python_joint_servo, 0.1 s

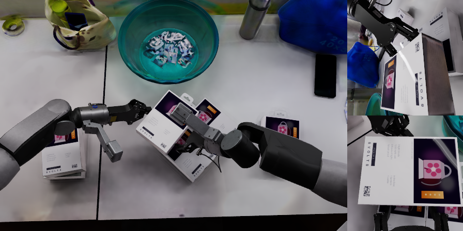R joints 67 55 -86 -120 89 48 -21, 385 -53 116, 34 43 -84, 78 -63 -1, 70. L joints -72 52 103 -84 8 -35 -6, 467 59 126, 24 -86 -45, -41 33 -85, 0. Camera 147 -9 1021, 32 -1 -95, -2 -100 0
right.servo_j([1.177, 0.966, -1.500, -2.099, 1.553, 0.834, -0.369])
right.gripper.move(0.070)
left.servo_j([-1.258, 0.912, 1.789, -1.462, 0.135, -0.619, -0.107])
left.gripper.move(0.000)

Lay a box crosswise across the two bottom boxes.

right.servo_j([1.176, 0.989, -1.492, -2.097, 1.536, 0.811, -0.348])
left.servo_j([-1.253, 0.846, 1.790, -1.429, 0.127, -0.652, -0.112])
